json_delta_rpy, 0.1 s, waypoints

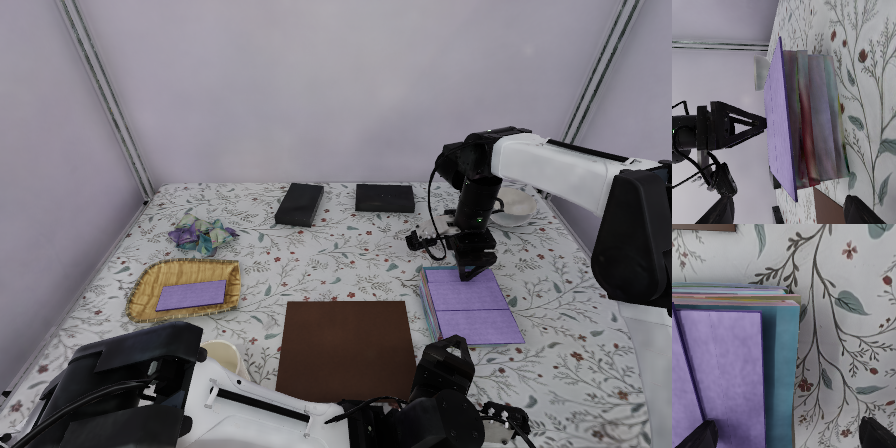R 409 -237 79, -1 1 -100, 100 8 -1, 80. L 198 -181 80, 82 -51 -24, -24 8 -97, 61. Camera -81 -20 578, 77 4 -64, 4 -100 -1

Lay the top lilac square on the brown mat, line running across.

{"right": {"position": {"x": -0.1, "y": 0.0, "z": -0.1}, "rotation": {"roll": -0.2, "pitch": 0.4, "yaw": -0.1}, "grip": 0.92}, "left": {"position": {"x": 0.0, "y": -1.7, "z": 13.3}, "rotation": {"roll": -3.5, "pitch": -1.2, "yaw": 2.2}}}
